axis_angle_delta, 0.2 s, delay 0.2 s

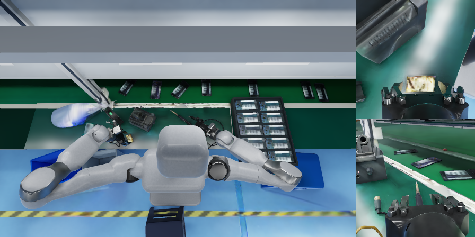R 335 -90 74, 56 72 -42, 79 -62 0, 45. L 215 321 26, 13 -28 -95, -91 -42 0, 74. Camera -36 -21 1188, 32 0 -95, -1 -100 0

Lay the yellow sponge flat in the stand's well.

right position: 0.0 0.0 0.0; rotation: -0.92 0.34 0.20 0.1; gripper: 4.4
left position: 0.0 0.1 -0.9; rotation: 0.85 0.53 -0.04 0.1; gripper: 7.4
